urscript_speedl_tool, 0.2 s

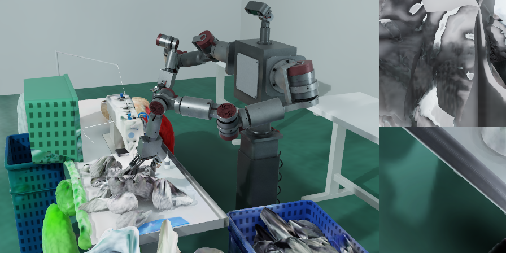R -164 722 2290, -25 96 -9, -85 -17 50, 82. L -192 806 1632, -22 93 30, 85 3 53, 61. Camera 883, 0 34 94, 100 0 0

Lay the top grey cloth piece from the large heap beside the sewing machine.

speedl(in_tool([0.000, 0.000, 0.000, 0.00, 0.00, 0.00]), a=5) # right
rq_move(3) # right
speedl(in_tool([0.042, 0.015, -0.089, 0.00, 0.00, 0.00]), a=5) # left
rq_move(85) # left
